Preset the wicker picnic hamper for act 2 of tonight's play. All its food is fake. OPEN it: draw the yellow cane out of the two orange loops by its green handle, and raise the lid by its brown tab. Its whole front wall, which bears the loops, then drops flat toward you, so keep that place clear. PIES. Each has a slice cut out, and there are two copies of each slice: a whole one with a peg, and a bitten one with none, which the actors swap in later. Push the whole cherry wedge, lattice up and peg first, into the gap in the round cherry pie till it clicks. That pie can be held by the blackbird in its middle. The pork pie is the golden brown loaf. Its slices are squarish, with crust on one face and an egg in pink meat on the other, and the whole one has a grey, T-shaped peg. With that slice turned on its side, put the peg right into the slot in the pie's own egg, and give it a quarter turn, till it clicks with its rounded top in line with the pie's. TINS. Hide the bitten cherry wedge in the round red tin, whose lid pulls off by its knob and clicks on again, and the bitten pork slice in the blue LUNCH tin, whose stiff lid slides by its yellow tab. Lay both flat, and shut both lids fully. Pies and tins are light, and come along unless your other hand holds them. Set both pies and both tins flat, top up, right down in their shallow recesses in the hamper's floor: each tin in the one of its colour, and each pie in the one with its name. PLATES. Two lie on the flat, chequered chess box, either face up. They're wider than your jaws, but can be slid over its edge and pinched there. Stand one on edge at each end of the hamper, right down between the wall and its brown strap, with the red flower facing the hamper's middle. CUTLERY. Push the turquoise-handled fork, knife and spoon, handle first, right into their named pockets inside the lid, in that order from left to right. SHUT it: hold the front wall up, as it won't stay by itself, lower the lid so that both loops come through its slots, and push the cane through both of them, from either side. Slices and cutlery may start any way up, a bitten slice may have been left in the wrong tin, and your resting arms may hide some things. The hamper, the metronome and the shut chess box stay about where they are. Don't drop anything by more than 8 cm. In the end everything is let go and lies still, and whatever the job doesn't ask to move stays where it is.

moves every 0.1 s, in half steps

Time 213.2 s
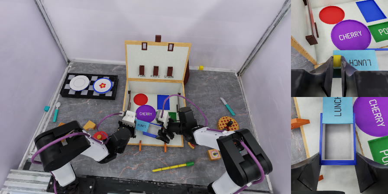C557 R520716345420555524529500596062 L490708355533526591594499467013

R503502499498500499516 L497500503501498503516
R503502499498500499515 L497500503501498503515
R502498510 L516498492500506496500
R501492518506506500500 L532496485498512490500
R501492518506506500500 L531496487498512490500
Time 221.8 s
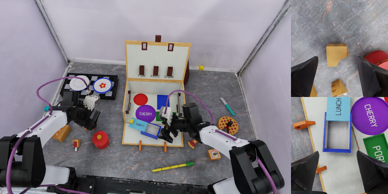C557 R523706344420556523529501596077 L434710355528587541584498446075

L501522503
L498518504
L500514504
L500512506
L500514506
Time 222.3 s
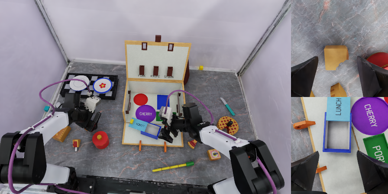C557 R523706344420556523529501596077 L435714355529587541584498446075

L498514504
L500512504
L500512506
L500510506
L498506506
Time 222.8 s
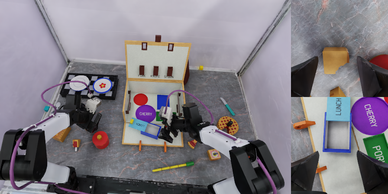C557 R523706344420556523529501596077 L435717355529587541584498446075

L498500504
L498498504
hold
hold
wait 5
L497498501499500502460
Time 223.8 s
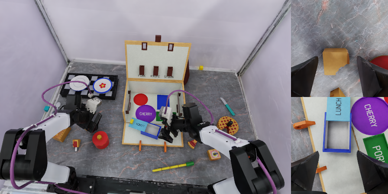C557 R523706344420556523529501596077 L435717355529587541584498445075

L497498501499500502460
L499498502499500502460
L499498502500500500460
L500498500500500500460
L499498502500500500460
